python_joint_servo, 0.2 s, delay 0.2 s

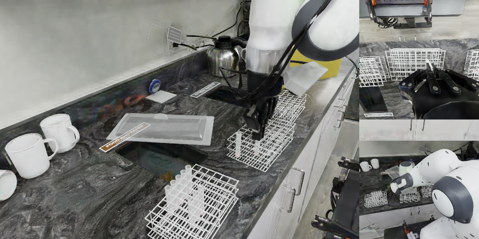R joints 16 -8 12 -154 4 146 19, 364 196 71, 0 0 -100, -9 100 0, 12. Camera 105 671 414, 66 -57 -49, -68 -73 -7
arm.servo_j([0.285, -0.142, 0.215, -2.681, 0.073, 2.551, 0.330])
arm.gripper.move(0.012)

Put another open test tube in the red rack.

arm.servo_j([0.293, -0.276, 0.206, -2.651, 0.098, 2.388, 0.314])
arm.gripper.move(0.000)
